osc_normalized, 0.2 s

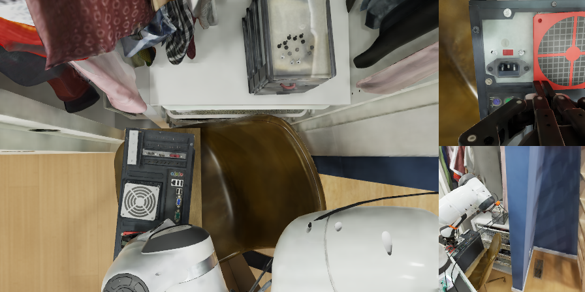R 150 328 -82, 0 0 -100, -28 96 0, 6. Camera 372 317 731, 5 -7 -100, 37 -93 8

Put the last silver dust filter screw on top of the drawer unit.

[-0.001, -0.016, 0.019, 0.000, 0.000, 0.000, 1.00]
